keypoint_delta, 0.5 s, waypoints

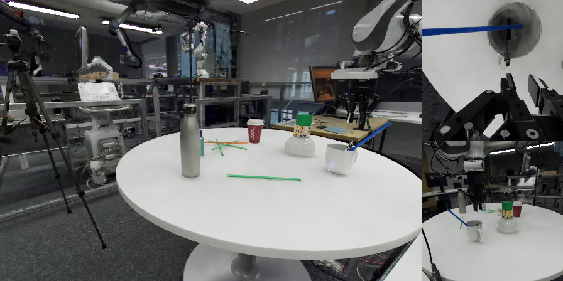R 522 118 732, -1 100 0, -50 -1 87, 23. Camera 312, 0 26 97, 100 -1 0

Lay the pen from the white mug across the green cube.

R500528485496500492512500509
